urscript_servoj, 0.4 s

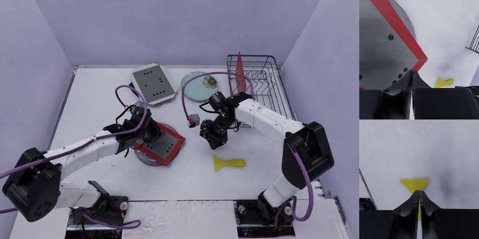R joints 31 96 70 -60 -25 -48, 220 -112 93, -17 40 -90, 97 -11 -23, 0. L joints -36 75 40 -11 -3 -66, 269 89 98, 59 -36 -72, 32 -72 62, 0. Camera -129 14 855, 52 1 -85, 3 -100 1
servoj([0.5400, 1.6758, 1.2221, -1.0417, -0.4407, -0.8451]) # right
rq_move(255) # right
servoj([-0.6244, 1.3038, 0.6907, -0.1912, -0.0450, -1.1511]) # left
rq_move(255) # left

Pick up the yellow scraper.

servoj([0.5480, 1.6646, 1.1877, -1.0348, -0.4265, -0.8525]) # right
servoj([-0.6287, 1.2906, 0.6872, -0.1502, -0.1035, -1.1622]) # left
